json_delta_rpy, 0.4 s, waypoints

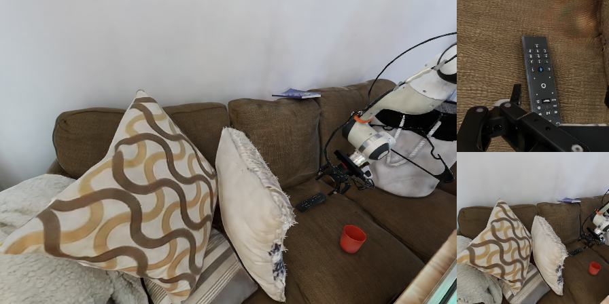R 534 -128 106, 24 59 -77, 97 -13 20, 88. Camera 138 671 791, 69 -45 -56, -51 -86 6

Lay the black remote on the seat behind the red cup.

{"arm": {"position": {"x": -10.4, "y": -4.5, "z": 106.7}, "rotation": {"roll": -11.9, "pitch": 5.5, "yaw": -0.9}}}
